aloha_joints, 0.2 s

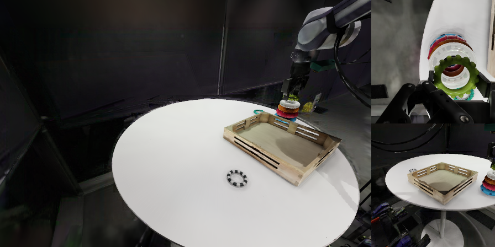R joints -18 25 -2 -98 -1 125 -13, 628 -224 120, 0 -1 -100, 7 100 -1, 66. Camera 283 553 379, 77 -41 -49, -49 -87 -4
[-0.316, 0.436, -0.029, -1.714, -0.025, 2.180, -0.231, 0.75]

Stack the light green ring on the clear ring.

[-0.317, 0.426, -0.026, -1.723, -0.026, 2.173, -0.228, 0.29]
